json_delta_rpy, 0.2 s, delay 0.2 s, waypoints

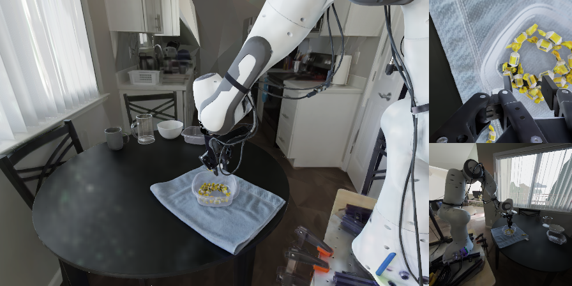R 514 -34 121, -8 -19 -98, 37 91 -20, 35. Camera 139 569 548, 51 -76 -41, -83 -56 2

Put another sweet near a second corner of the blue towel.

{"arm": {"position": {"x": -9.1, "y": -12.1, "z": -70.0}, "rotation": {"roll": -0.2, "pitch": 0.0, "yaw": 0.0}, "grip": 0.30}}
